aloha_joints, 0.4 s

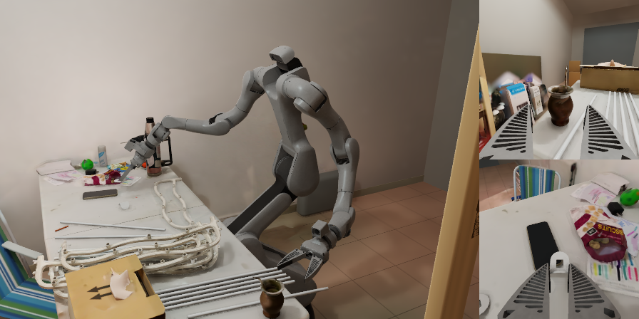R joints -51 -22 11 -77 29 -59 -16, 520 -509 84, 60 -25 -76, -39 -92 0, 35. L joints 117 -6 -35 -81 -28 -40 -22, 65 587 101, 86 49 -14, 49 -87 0, 98. Base. Camera 637 1652 941, -32 -88 -34, -94 34 0
[2.041, -0.111, -0.617, -1.411, -0.486, -0.703, -0.388, 0.82, -0.889, -0.380, 0.190, -1.342, 0.505, -1.030, -0.274, 0.29, 0.000, 0.000, 0.000]

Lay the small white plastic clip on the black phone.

[2.041, -0.111, -0.617, -1.411, -0.486, -0.703, -0.388, 0.83, -0.889, -0.380, 0.190, -1.341, 0.506, -1.030, -0.274, 0.26, 0.003, -0.020, 0.036]
